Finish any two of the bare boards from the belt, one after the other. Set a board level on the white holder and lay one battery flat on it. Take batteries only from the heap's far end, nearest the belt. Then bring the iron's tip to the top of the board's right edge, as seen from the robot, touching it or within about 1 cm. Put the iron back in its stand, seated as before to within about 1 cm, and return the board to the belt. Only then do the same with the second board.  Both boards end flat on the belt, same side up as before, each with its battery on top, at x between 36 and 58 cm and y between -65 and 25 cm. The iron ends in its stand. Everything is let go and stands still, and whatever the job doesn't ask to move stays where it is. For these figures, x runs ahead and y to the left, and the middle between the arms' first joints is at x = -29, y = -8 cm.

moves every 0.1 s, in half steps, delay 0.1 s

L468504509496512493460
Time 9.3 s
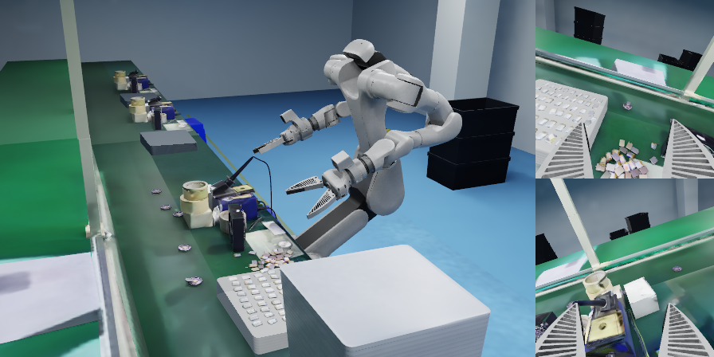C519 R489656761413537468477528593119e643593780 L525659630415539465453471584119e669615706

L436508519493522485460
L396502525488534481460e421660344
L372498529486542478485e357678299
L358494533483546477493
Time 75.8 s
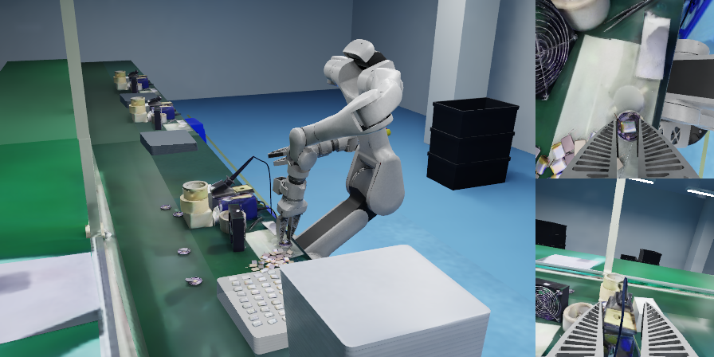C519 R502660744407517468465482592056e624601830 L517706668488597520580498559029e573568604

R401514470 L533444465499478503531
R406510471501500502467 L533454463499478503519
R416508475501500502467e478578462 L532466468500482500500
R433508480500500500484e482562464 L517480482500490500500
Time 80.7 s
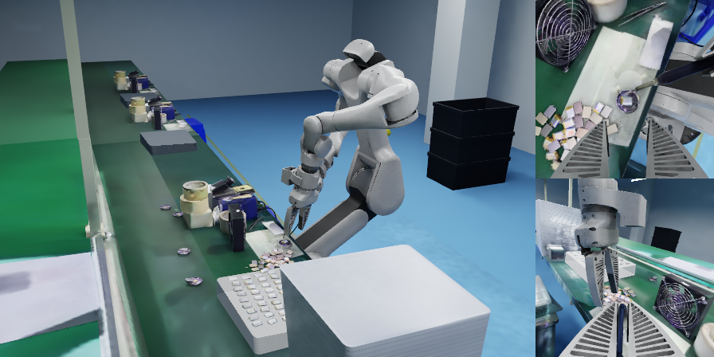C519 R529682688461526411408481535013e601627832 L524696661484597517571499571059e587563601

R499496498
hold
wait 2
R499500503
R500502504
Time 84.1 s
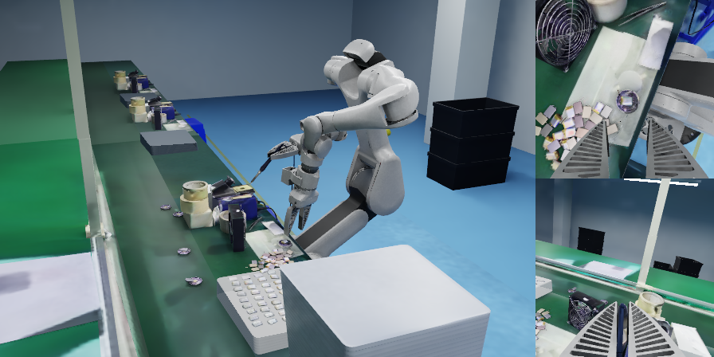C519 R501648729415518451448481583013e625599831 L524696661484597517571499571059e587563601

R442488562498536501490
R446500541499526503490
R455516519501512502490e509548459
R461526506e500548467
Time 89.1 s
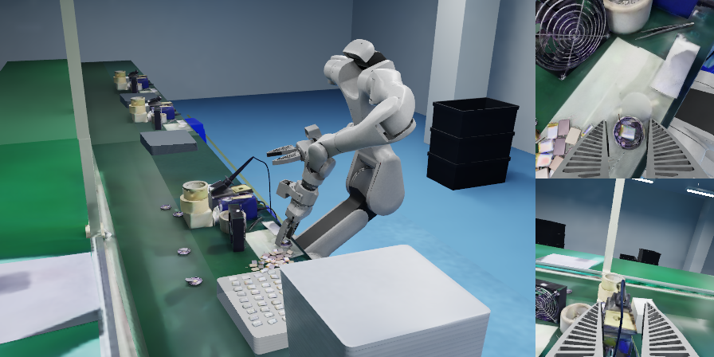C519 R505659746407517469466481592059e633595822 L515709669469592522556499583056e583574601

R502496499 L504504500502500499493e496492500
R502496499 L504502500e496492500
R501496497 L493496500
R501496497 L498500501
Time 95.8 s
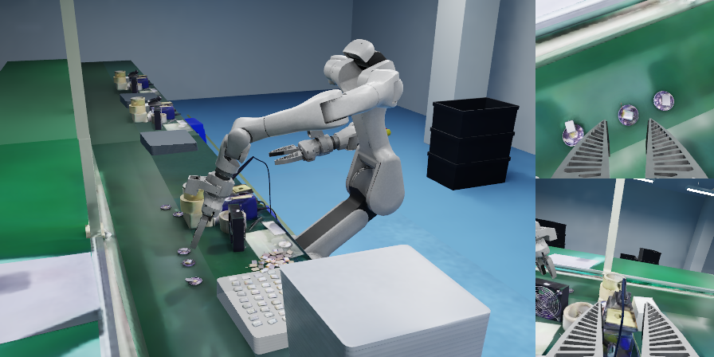C519 R506659746407518469466482592059e633593823 L443693632462592501500499600057e545570620

hold
hold
hold
hold
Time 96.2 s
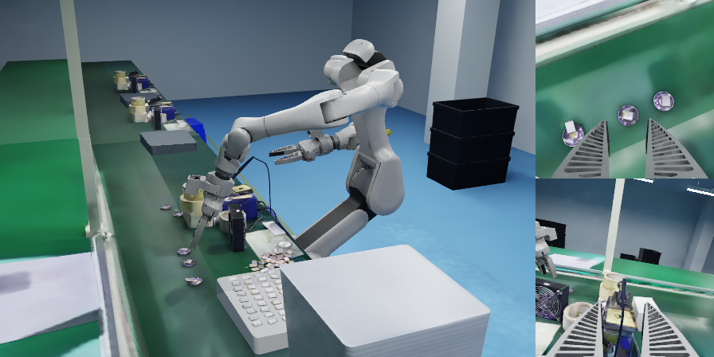C519 R506659746407518469466482592059e633593823 L442693632462592501500499600057e545570620

hold
hold
hold
hold
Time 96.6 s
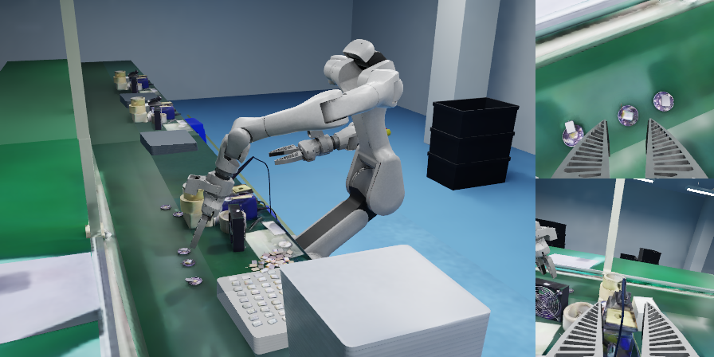C519 R506659746407518469466482592059e633593823 L442693632462592501500499600057e545570620

hold
hold
hold
hold
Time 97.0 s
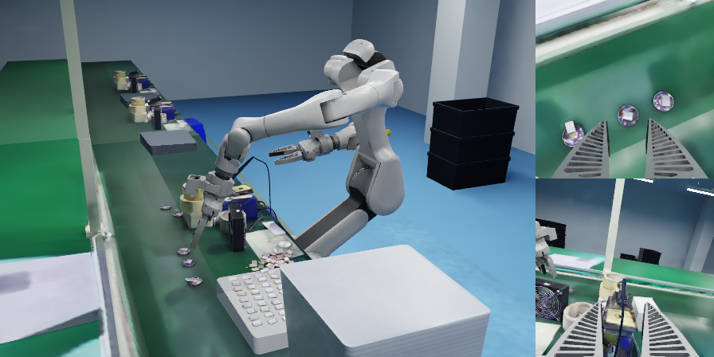C519 R506659746407518469466482592059e633593823 L442693632462592501500499600057e545570620

done
